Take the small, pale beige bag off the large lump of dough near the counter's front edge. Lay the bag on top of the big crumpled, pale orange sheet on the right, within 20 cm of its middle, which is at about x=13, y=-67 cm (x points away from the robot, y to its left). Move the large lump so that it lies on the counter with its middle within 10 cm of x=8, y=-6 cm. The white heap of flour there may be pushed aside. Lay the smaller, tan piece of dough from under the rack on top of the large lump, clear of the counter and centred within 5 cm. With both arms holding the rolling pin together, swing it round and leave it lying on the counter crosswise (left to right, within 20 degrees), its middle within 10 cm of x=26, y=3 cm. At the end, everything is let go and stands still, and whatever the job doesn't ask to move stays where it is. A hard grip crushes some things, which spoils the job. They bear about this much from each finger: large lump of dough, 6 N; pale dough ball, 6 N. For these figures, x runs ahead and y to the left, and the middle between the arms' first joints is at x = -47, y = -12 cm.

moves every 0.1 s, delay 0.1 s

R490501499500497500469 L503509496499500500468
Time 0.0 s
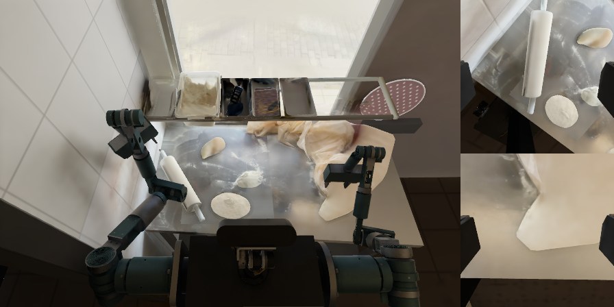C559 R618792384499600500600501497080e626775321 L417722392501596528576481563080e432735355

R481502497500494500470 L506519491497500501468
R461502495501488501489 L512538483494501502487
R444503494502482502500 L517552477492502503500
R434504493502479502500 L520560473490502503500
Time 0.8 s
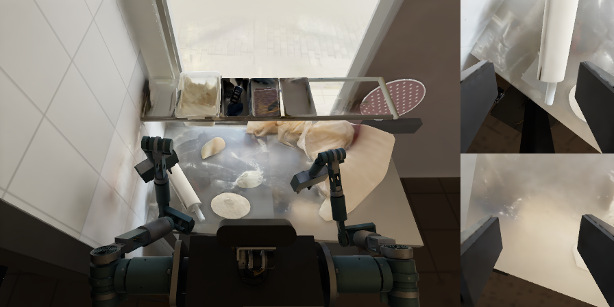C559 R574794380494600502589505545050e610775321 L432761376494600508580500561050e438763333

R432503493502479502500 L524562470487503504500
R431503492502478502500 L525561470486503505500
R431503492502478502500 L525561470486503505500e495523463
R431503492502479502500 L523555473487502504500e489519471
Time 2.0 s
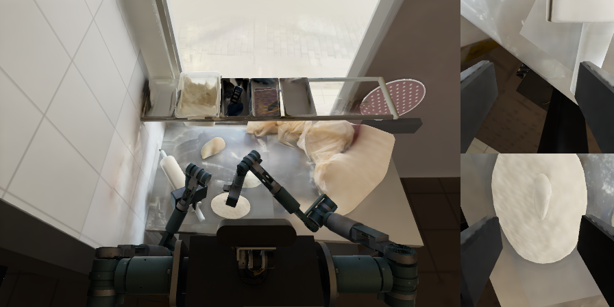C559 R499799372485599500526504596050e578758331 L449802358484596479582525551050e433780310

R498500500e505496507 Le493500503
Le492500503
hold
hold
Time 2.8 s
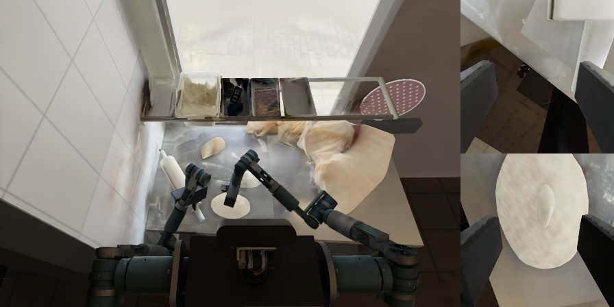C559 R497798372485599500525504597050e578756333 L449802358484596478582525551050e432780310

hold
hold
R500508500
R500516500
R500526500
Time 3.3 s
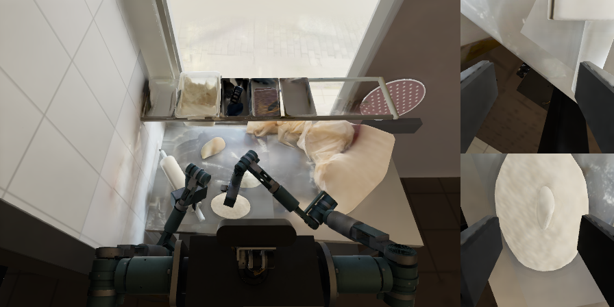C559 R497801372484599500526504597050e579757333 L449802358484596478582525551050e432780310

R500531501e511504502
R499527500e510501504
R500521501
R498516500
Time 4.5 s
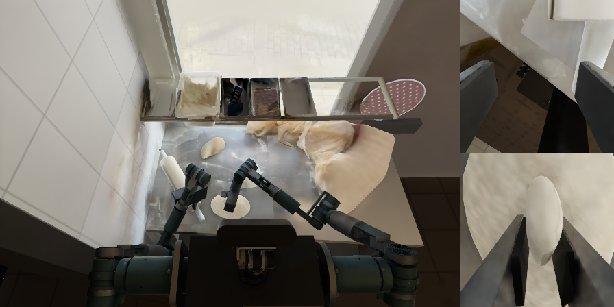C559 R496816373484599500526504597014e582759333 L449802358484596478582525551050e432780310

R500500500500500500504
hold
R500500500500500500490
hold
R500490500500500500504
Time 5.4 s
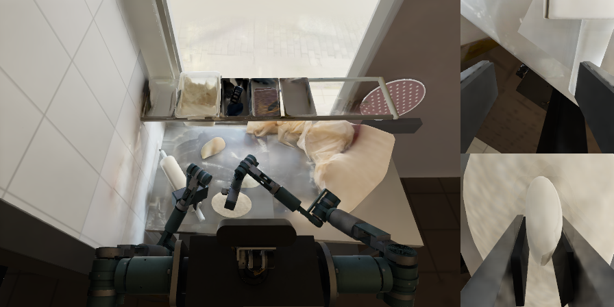C559 R498804373485599499526505596013e585757336 L453804359485596478582525551050e432779311

R545472511501512501500e540504513 L527518507
R561483515502515500490 L519524503500502501500
R566487516502517501504 L509528499
R568490515501517501500 L501526496e480504498
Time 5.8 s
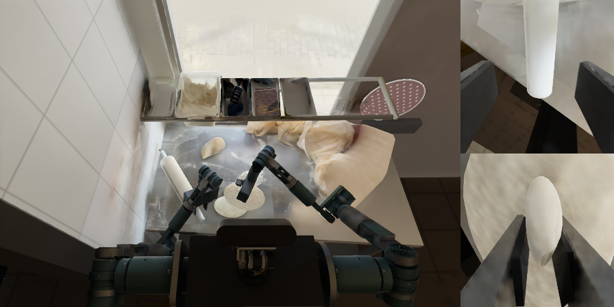C559 R520794378483598505546503589014e600759339 L461813361484596479583525550050e431779312

R568490515501517500500 L497524495e476504500
R568489515501517500500 L494519496
R567489515502517501500 L495514497
R568490516502517501500 L498508498500500500460
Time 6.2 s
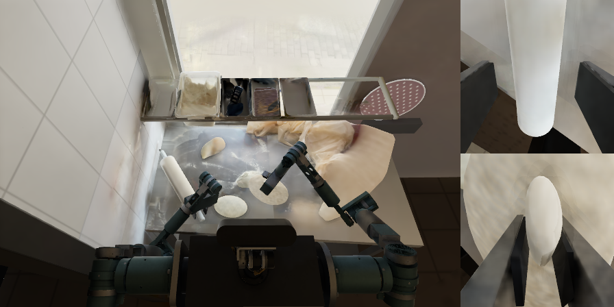C559 R548789384484598511566503575014e619762336 L460821359483596479583525550050e424780311

R568491516501517500500 L499503499500500500460e489499505
R568492518501517500500e536502488 L500500499500500500480e488498508
R568492519501516501500e535501487 L499500501500501500486
R567494520501515501500 L500500500500501500485
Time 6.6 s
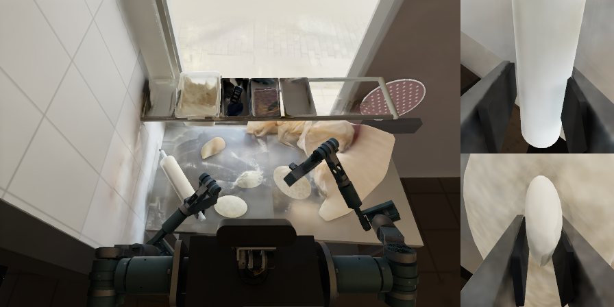C559 R576785392486598516582503557014e635763332 L459822359483596479582526551025e422780312

R567494521501515500500 L500500500500501499485
R567495522501515500500 L501498497
R566496523501514500500 L502496493499503500490e493499503
R566497524501514500500 L505495484499504500490e492501499
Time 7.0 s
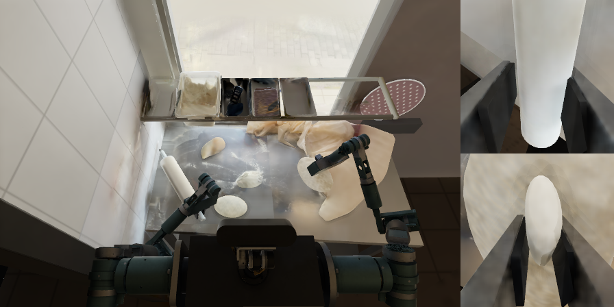C559 R603782401489597520592503538014e648760328 L460822358483596479582526551025e421781311

R566497525501513501500 L506495477500506500490
R565498526501513501500 L507500475500506500490
R565499526501513500500 L507505477500506500490
R564498526501513500500 L505506484500504499490
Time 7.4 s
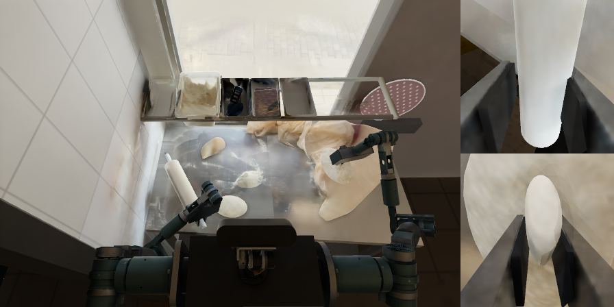C559 R630782412491597523598504520014e658755327 L462822348481596480585527546025e419782308

R564498526500513501500 L503504490500503499490
R556502523500511501500 L501502495500502500525
R547507520501509500500 L501501498499502500525
R528516511501505500500e498502500 L502493502499500500511
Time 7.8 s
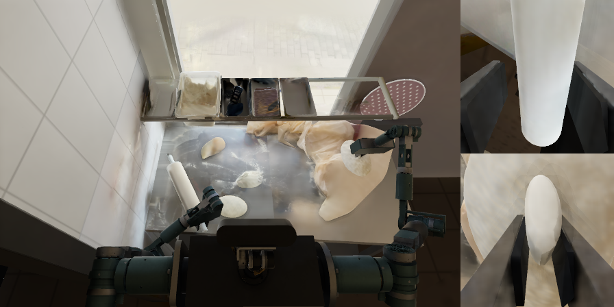C559 R653783422494597525600505504014e661752327 L463822345481596481587526542049e419783307

R512523504500502500500e495509497 L503484504
R503522501 L508471507501501499500
R500518499 L513462510
R500510499 L527471514501506495532
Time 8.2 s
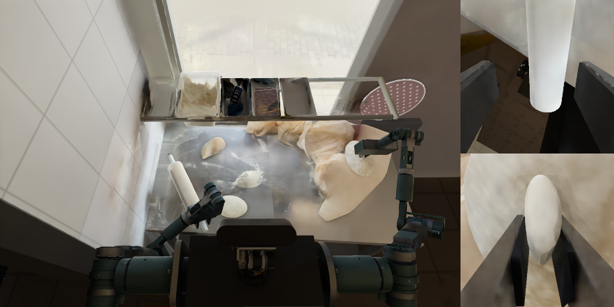C559 R657790424495596526600504502014e661753327 L466812348481596481587526541049e424781311

R500503499 L539483517502510492532
L549495518503514490512
L558503519504517488500e512486523
L553506517503515490500e509486522
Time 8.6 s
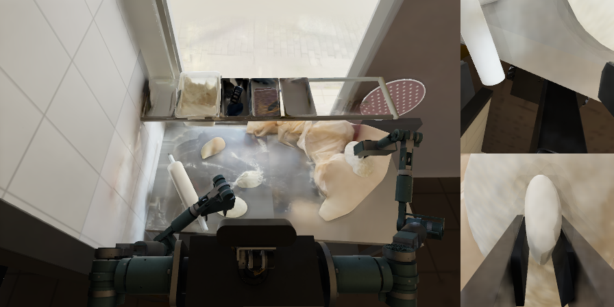C559 R657791424495596527600504502014e661753326 L487808355493599487597510524080e432776319

L544505516503513491500
L530503511502509494500
L518502506501506497500
L508501503500503499500
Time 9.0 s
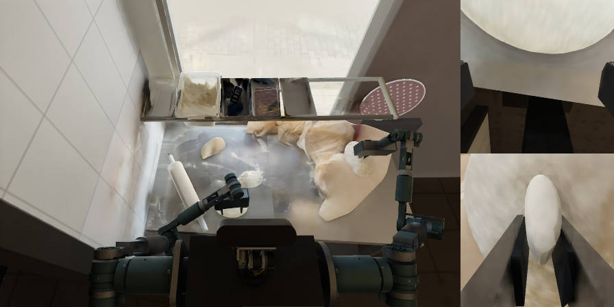C559 R657791424495596527600504502014e661753326 L500810360501600491600500510080e435772324

hold
hold
hold
hold
R500500500500500500532 L501505497
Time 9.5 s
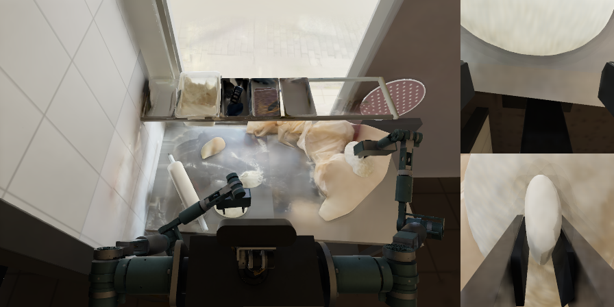C559 R657791424495596527600504502014e661753326 L501810360501600491600500509080e435772324

R500500500500500500532 L502510493
R500490501500500500514 L504520487
R501481500 L505529481500500499500
R497474499 L504533484
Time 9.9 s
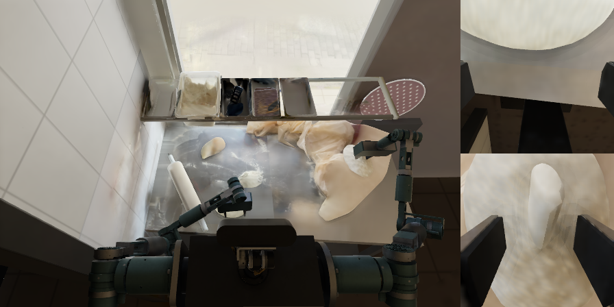C559 R657789423495597525600504502045e661753327 L503817356502600491600499509080e434774321

R492468497 L502533490
R475478488498497499510 L499526499
R459490479497494499510 L497521505
R448499473496493499500 L496512510
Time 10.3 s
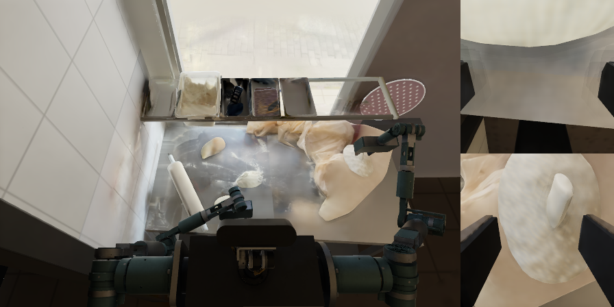C559 R648779418496597523600503506055e660752329 L504829354502600490600499508080e432776318

R443504470495493498500 L495504513
R440506470496492498500 L494500517e502498504
R440505470496492499500 L493500519e502497505
R440505469495492499500e471515504 L493499522
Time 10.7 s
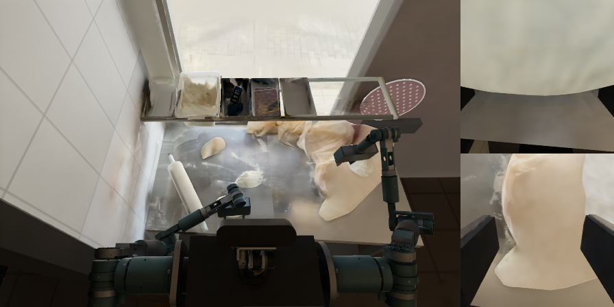C559 R623781405496599515599502517055e652757329 L501830360502599490600499508081e432775320

R440505470495492498500e468515505 L492497525
R439505470496492499500 L491497528
R439505469496492499500 L491498529
R445505472496493499500 L490498530
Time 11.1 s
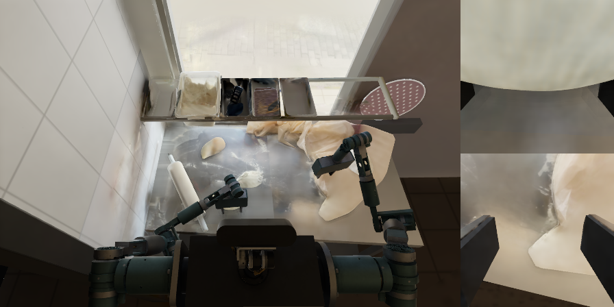C559 R598784391497600507596501528055e640762331 L498830371502599490600499508081e431772326

R451504476496493499500 L490498531
R467502484498495499500 L490499530e494484522
R479501490499497500500 L491499529e493483522
R491500496 L492498523
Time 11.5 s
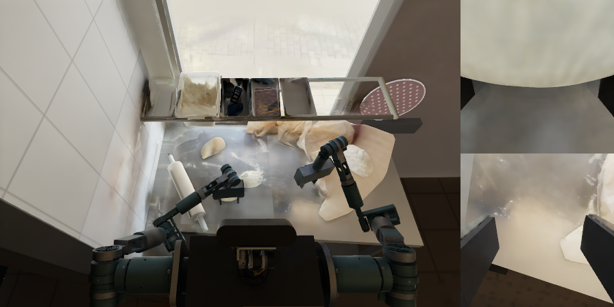C559 R584785383498600503594501535055e631764332 L494829383502599490600499508081e430767332

R497500499 L494498515
L497490504
L499481498
L499471499502500500500e492495507
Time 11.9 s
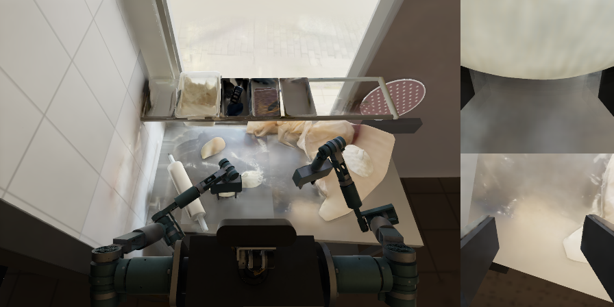C559 R583785383498600503593501536055e631764332 L492825386501600490600499508081e429763336

Re506496503 L497465500e490493510
Re506496503 L487472520507502500460
L480481539512502500460
L473489552514501501460
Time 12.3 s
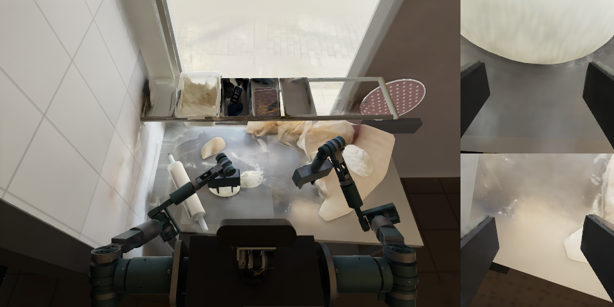C559 R583785383498600503594501535055e631764332 L488814393501600500600499507045e424760340

L471492559515502501460
L469493562516502501470
L468494562517502501490
L468495561516502501500
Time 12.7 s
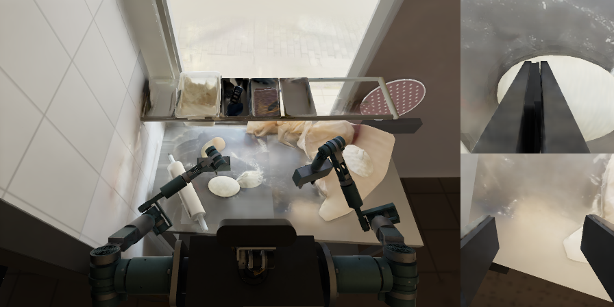C559 R583785383498600503594501535055e632764333 L474810423501596527600498502000e414756344

L468495561515502501500e486496502
Re505496502 L466499561514502501500e489497502
Re506495503 L466504558513501500500
L467508551510500500500
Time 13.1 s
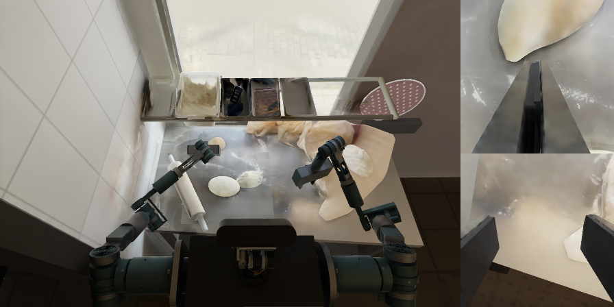C559 R583785383498600503594501535055e632763333 L463810445502589545600498499000e410754346

L469511544507501501500
L478509530505501501500
L486505518
L494502508
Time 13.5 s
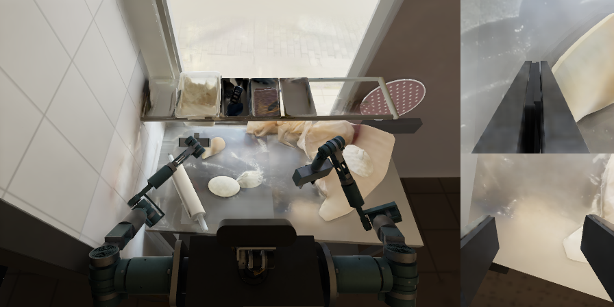C559 R583785383498600503594501535055e633763333 L452814459501586551600500498000e408751348

L499500502
hold
hold
hold
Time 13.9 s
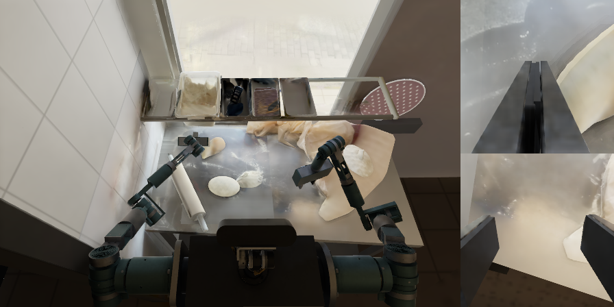C559 R583785383498600503594501535055e633763333 L452814460501586551600500498000e409751348

hold
L499509504503497500500
L499517507506494500500
L500527506505493501500
L501531506504494501500
L502526502502497500500
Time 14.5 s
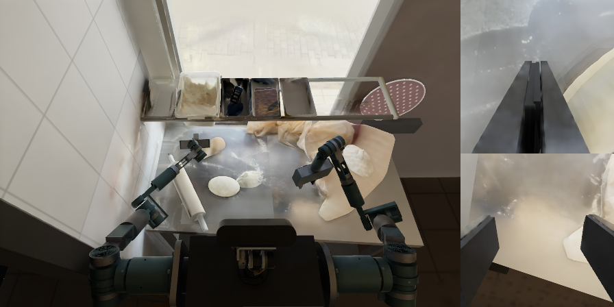C559 R583785383498600503594501535055e633763333 L452823464496581558600500508000e412753347

L503521498
L510512494500501500500
L518504490500502500500
L522501488500503500500
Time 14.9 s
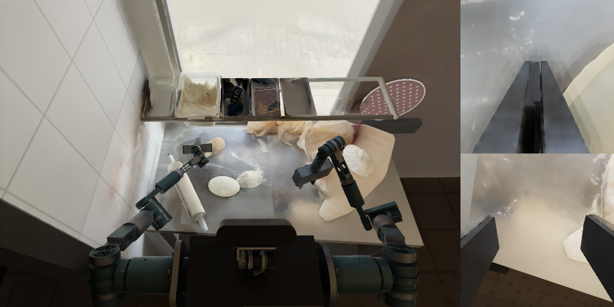C559 R583785383498600503594501535055e633763333 L455828462495581559600501507000e416754346

L523501488500503500500
L523500488500503500500
L524500487500504500500
L522500489500503500500
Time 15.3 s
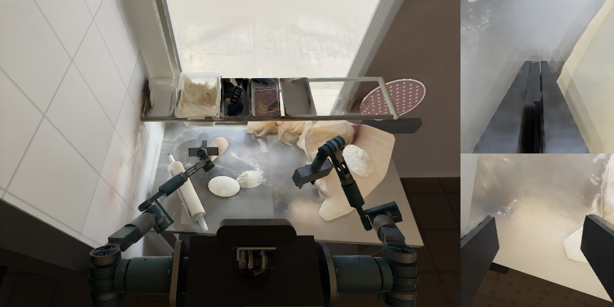C559 R583785383498600503594501535055e633763333 L464828457498581559600501502000e417757344

L519500490500503500500
L509485495500502500540
L499472500500500500540
L501470502501503499540
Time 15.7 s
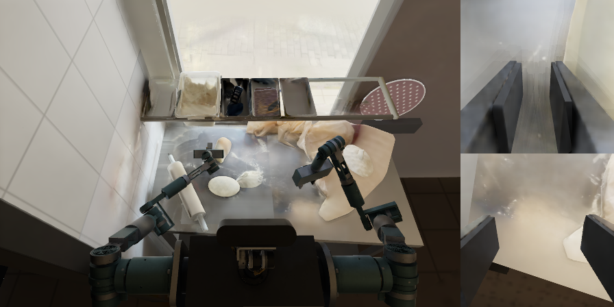C559 R583785383498600503594501535055e633763333 L470823454500581559600501499040e417758343

L505474501502506499540
L511487500505514499528
L517498499508522499507
L515506497508522499500e481512488
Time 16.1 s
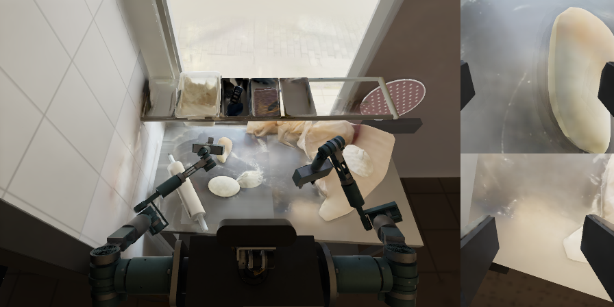C559 R583785383498600503594501535055e633763333 L475815455514576563598499479080e411758342

L514507497507520499500e486510489
L510505497504513499500
L505503499502507499500
L502502500501503500500
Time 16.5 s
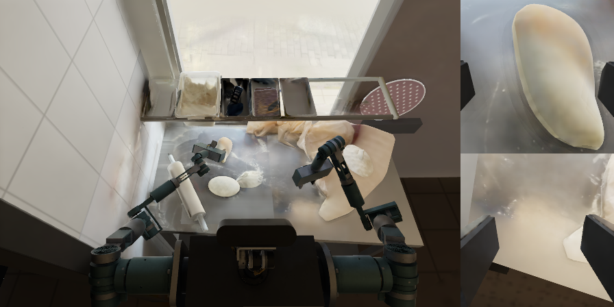C559 R583785383498600503594501535055e633763333 L479817454529571564591500459080e406761340

hold
hold
hold
L503500498500498500500
L505500497500495499500
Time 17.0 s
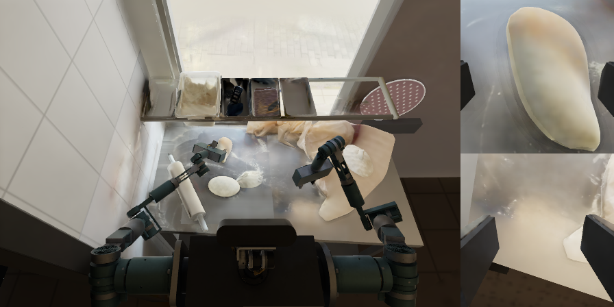C559 R583785383498600503594501535055e633763333 L479817454528571565591501459080e407761339

L510501494499491499500
L512501492499487500500
L513507496500490500500e527509492
L511513501500494499500
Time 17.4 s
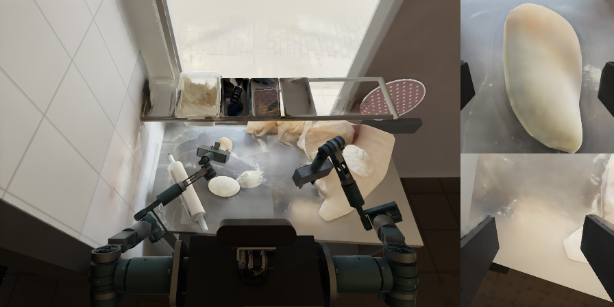C559 R583785383498600503594501535055e633763333 L484818452519571568596500473080e414764337

L506520503499497499500
L503522503
L501518504
L500514505
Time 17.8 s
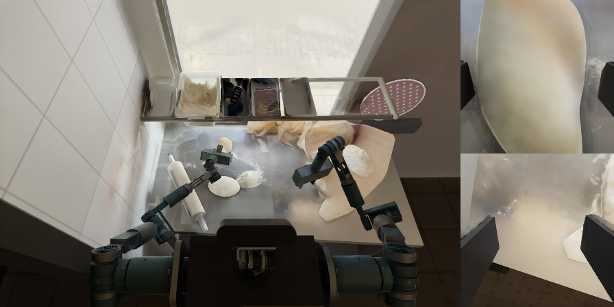C559 R583785383498600503594501535055e633763333 L485827453517572567597500475080e420764337

L501508507
L501504508
L500501505
Le498497504
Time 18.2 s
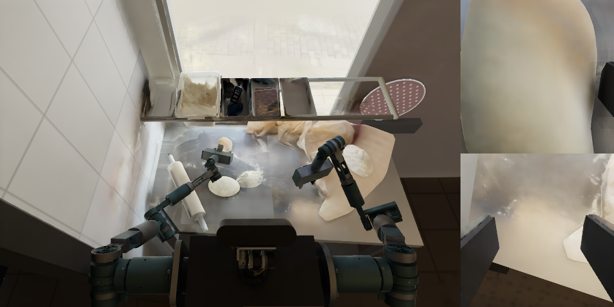C559 R583785383498600503594501535055e633763333 L486829456518571568597500475080e422762338

hold
hold
hold
hold
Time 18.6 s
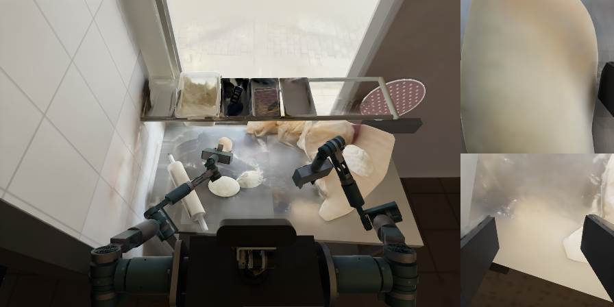C559 R583785383498600503594501535055e633763333 L486829456518571568597500475080e422762339

L500501500
L500502500
L500501500500500500495
L500500500500500500495
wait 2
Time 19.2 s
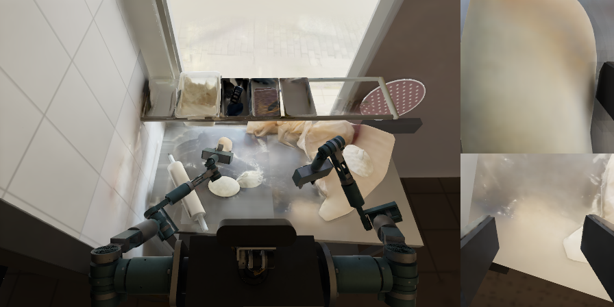C559 R583785383498600503594501535055e633763333 L486829456518571568597499475078e422762339

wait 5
L500500500500500500504
hold
hold
hold
hold
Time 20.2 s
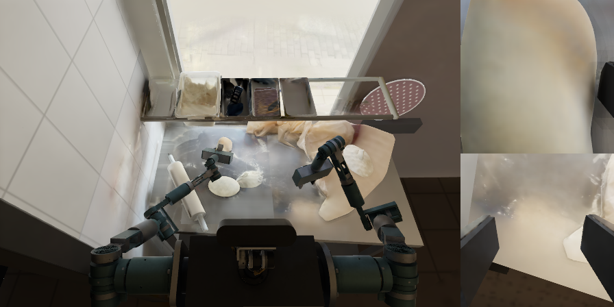C559 R583785383498600503594501535055e633763333 L486829456518571568597500475080e422762339

hold
L500501500
hold
L500501500500500500494
L500501500500500500494
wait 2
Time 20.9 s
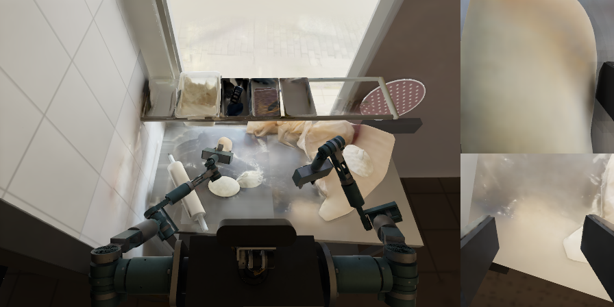C559 R583785383498600503594501535055e633763333 L486829456518571568597500475077e422762339

hold
L500501499500500500507
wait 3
L500499500
hold
L500497500
L500495500
L500492500
L500490500
L501489498
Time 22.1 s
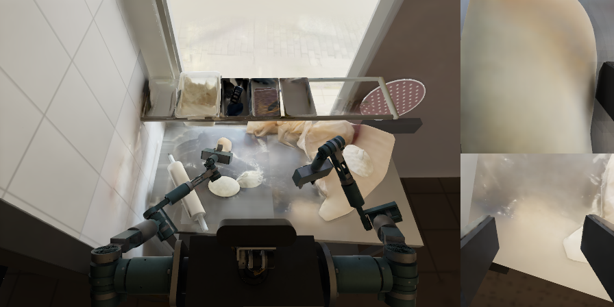C559 R583785383498600503594501535055e633763333 L485828455517572567597499476077e421762339

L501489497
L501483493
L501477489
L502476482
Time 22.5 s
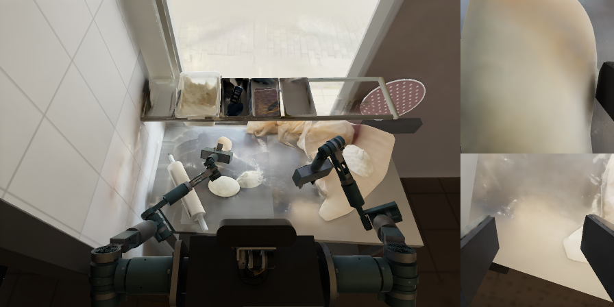C559 R583785383498600503594501535055e633763333 L485821452517572567597499476077e417764337

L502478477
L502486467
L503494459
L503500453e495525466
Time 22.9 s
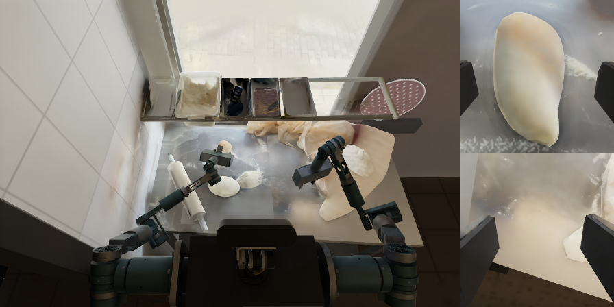C559 R583785383498600503594501535055e633763333 L487814439517571568597500476076e413769330

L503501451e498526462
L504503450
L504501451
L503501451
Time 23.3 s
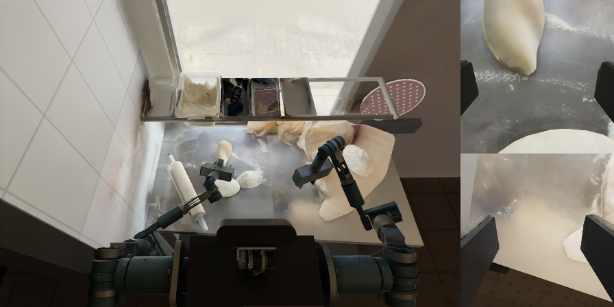C559 R583785383498600503594501535055e633763333 L488814419517571568597500476075e411778316

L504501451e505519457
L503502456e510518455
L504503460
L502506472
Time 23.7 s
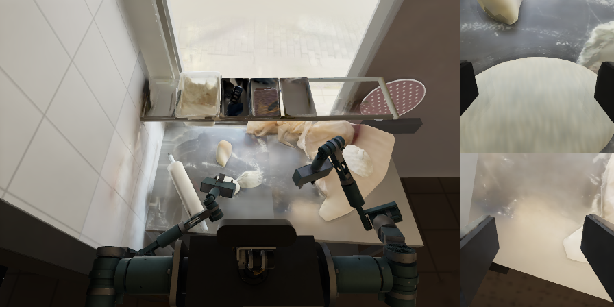C559 R583785383498600503594501535055e633763333 L489815401517571568597500476075e412785301

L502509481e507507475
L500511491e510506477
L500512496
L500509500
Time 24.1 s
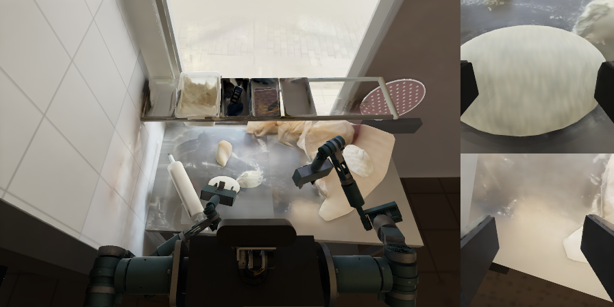C559 R583785383498600503594501535055e633763333 L490818396518571568597499475075e413787293

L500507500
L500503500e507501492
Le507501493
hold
